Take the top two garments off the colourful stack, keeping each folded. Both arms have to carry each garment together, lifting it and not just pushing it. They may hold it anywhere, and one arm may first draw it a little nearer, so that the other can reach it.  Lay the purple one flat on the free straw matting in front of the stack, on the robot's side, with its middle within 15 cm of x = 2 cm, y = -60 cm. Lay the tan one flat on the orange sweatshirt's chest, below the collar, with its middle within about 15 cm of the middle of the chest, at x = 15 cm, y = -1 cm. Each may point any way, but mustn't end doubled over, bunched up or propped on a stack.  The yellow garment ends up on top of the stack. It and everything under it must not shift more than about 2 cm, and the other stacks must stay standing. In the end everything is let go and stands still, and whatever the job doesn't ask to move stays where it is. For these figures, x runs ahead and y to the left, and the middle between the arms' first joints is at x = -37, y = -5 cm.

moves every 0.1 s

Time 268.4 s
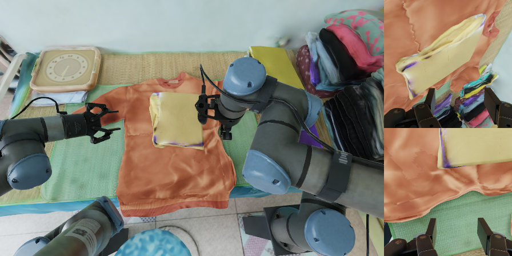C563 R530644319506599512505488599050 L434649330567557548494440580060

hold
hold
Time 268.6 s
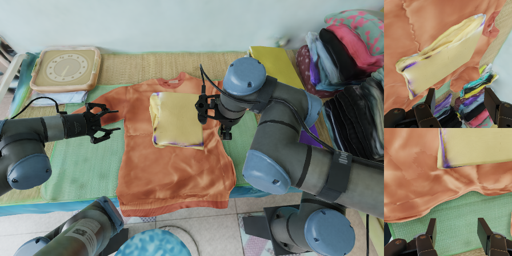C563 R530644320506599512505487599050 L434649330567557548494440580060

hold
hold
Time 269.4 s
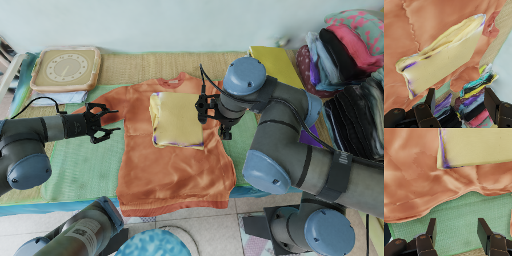C563 R530644320506599512505487599050 L434649330567557548494440580060

done
